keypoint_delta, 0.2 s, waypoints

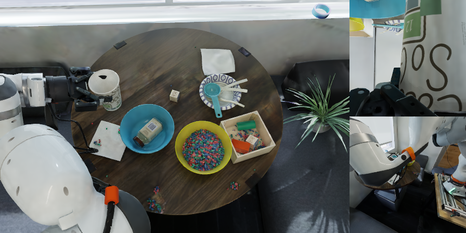R -202 624 421, 88 37 28, -30 1 95, 78. Camera 796, 0 89 46, 100 0 0

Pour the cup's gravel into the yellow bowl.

R501497498500500505503499497
